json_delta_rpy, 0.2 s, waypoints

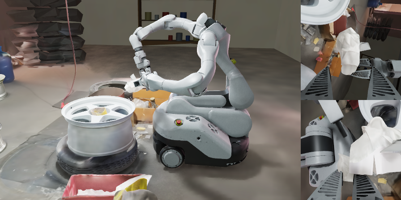R 405 -140 514, -34 24 -91, 92 -14 -38, 32. L 414 -29 546, 26 -91 -32, 35 -22 91, 118. Camera 109 1775 1073, 14 -93 -34, -99 -15 0

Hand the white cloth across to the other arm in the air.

{"right": {"position": {"x": 2.4, "y": 3.5, "z": 4.0}, "rotation": {"roll": 0.5, "pitch": 0.1, "yaw": 1.4}, "grip": 0.22}, "left": {"position": {"x": 1.5, "y": -1.9, "z": 0.1}, "rotation": {"roll": -0.4, "pitch": 0.5, "yaw": -1.0}, "grip": 1.00}}
